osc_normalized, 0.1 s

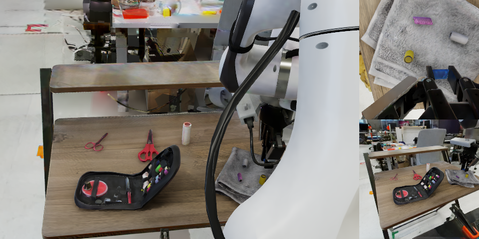R 561 -114 59, -3 0 -100, 100 -3 -3, 26. Camera -254 204 704, 83 -10 -54, -9 -99 5

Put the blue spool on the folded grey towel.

[-0.004, 0.001, -0.018, 0.000, 0.000, 0.000, 1.00]
